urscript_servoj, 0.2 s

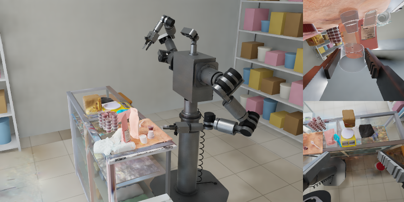R joints 101 28 140 111 123 -99 -136, 179 -515 483, 58 2 -82, -1 -100 -3, 78. L joints -47 -78 153 -120 -57 -40 -79, 288 189 77, 94 -33 -1, 32 92 21, 37. Camera 952 1736 877, -32 -88 -34, -94 35 0
servoj([1.7600, 0.4955, 2.4402, 1.9460, 2.1514, -1.7203, -2.3822]) # right
rq_move(1) # right
servoj([-0.8258, -1.3674, 2.6703, -2.0960, -0.9995, -0.6949, -1.3810]) # left
rq_move(135) # left

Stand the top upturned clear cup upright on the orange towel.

servoj([-0.7960, -1.4331, 2.6855, -2.0217, -0.9776, -0.7882, -1.5660]) # left
rq_move(143) # left
